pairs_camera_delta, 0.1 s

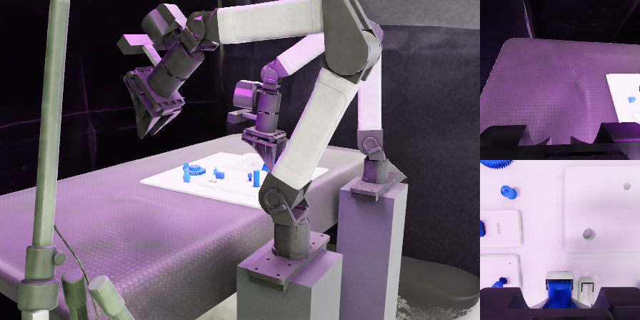R 94 15 1294, -12 94 32, 54 -21 82, 29. L -182 -55 935, -63 54 56, 53 -23 82, 28. Camera 382, 0 -97 -25

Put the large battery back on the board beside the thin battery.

R: position x=-3 y=-23 z=-7 rotation rx=+0.7 ry=-1.3 rz=+3.1 grip=-10 | L: rotation rx=+0.0 ry=+0.0 rz=-0.1 grip=-1
